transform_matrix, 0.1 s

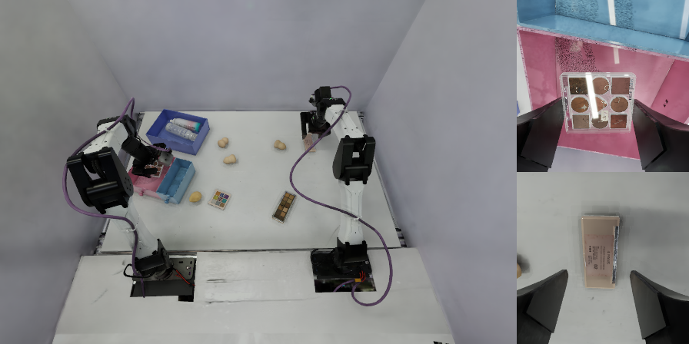R 547 -276 59, 41 4 -91, 5 -100 -3, 72. L 377 399 75, 2 -31 -95, -99 14 -6, 72. Camera -125 2 855, 52 -3 -86, -3 -100 2
right matrix: 0.910 0.052 0.411 0.547 0.037 -0.998 0.045 -0.276 0.412 -0.025 -0.911 0.059; gripper: 0.072
left matrix: -0.150 -0.988 0.018 0.377 -0.941 0.137 -0.310 0.399 0.304 -0.064 -0.951 0.075; gripper: 0.072

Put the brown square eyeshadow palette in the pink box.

right matrix: 0.906 0.046 0.421 0.549 0.041 -0.999 0.020 -0.275 0.422 -0.001 -0.907 0.050; gripper: 0.073
left matrix: -0.128 -0.991 -0.044 0.366 -0.935 0.136 -0.326 0.400 0.329 -0.001 -0.944 0.044; gripper: 0.031
